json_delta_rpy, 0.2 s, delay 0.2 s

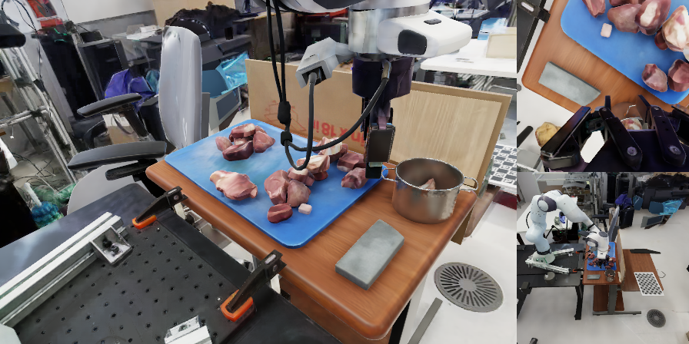R 550 -148 94, -1 0 -100, 82 57 -1, 41. Camera 169 -349 358, 52 66 -54, 73 -67 -11

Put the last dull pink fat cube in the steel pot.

{"arm": {"position": {"x": -12.3, "y": 8.7, "z": 0.3}, "rotation": {"roll": -0.3, "pitch": -0.2, "yaw": -2.5}}}
